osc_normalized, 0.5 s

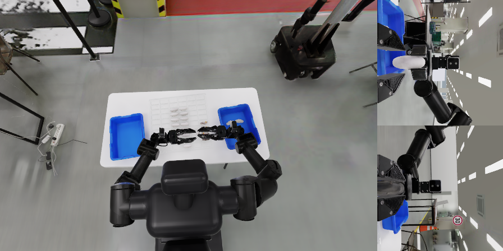R 384 -104 240, 1 99 10, 100 -1 -2, 22. L 383 -73 209, 2 -100 10, -100 -2 0, 37. Camera 6 -22 1328, 37 -2 -93, -5 -100 0

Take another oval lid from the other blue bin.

[-0.002, 0.051, 0.011, 0.034, -0.027, 0.033, 0.78, -0.002, -0.053, 0.006, -0.050, -0.009, -0.008, 0.28]
